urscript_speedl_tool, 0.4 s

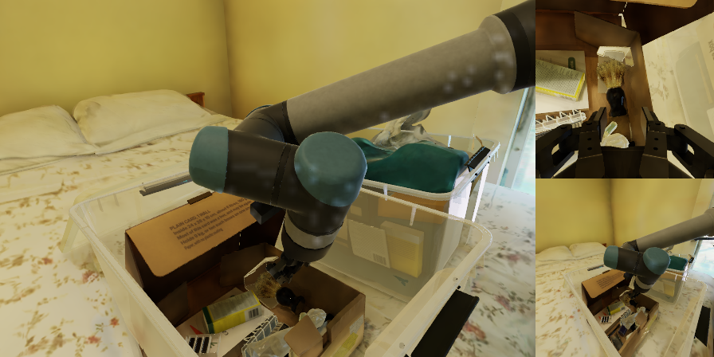R 39 378 456, -9 87 48, 76 -25 60, 39. Camera 445, -1 41 91, 100 3 0

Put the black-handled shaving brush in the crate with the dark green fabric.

speedl(in_tool([0.006, -0.030, 0.095, -0.17, -0.01, 0.00]), a=5)
rq_move(140)
